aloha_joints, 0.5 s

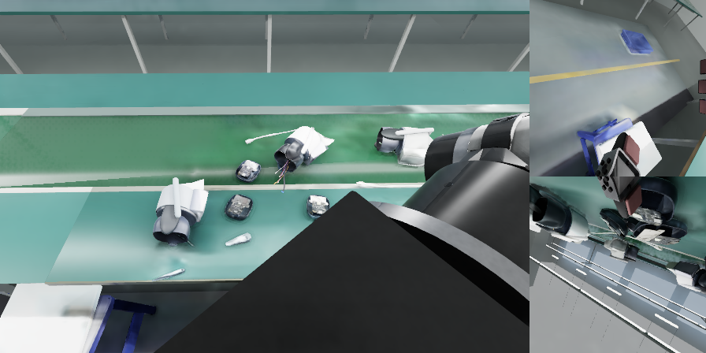R joints 41 -91 -60 -57 -28 -71 -80, 30 -576 77, 35 -55 -76, 87 -12 48, 115, tips -35 86 166, 62 208 225, 56 235 200, 58 254 168. L joints 78 70 120 112 59 -75 136, 462 513 226, 74 -14 -65, -16 -99 4, 117, tips -33 -92 163, 54 -218 212, 49 -244 186, 46 -262 154. Torso joints 12. Base. Head -40 52. Camera 97 -42 908, 48 -40 -78, -64 -77 1
[1.359, 1.224, 2.088, 1.957, 1.035, -1.310, 2.371, 0.96, -0.033, -0.092, 0.163, 0.054, -0.218, 0.212, 0.049, -0.244, 0.186, 0.046, -0.262, 0.154, 0.719, -1.589, -1.042, -0.999, -0.492, -1.234, -1.400, 0.98, -0.035, 0.086, 0.166, 0.062, 0.208, 0.225, 0.056, 0.235, 0.200, 0.058, 0.254, 0.168, 0.012, 0.000, 0.000, 0.000, -0.699, 0.902]

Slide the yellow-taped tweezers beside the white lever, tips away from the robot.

[1.359, 1.224, 2.088, 1.957, 1.035, -1.310, 2.371, 0.96, -0.033, -0.092, 0.163, 0.055, -0.218, 0.212, 0.049, -0.244, 0.186, 0.046, -0.262, 0.154, 0.767, -1.594, -1.042, -0.946, -0.506, -1.237, -1.422, 0.98, -0.035, 0.086, 0.166, 0.062, 0.208, 0.225, 0.056, 0.234, 0.200, 0.058, 0.254, 0.168, 0.012, 0.000, 0.000, 0.000, -0.698, 0.904]
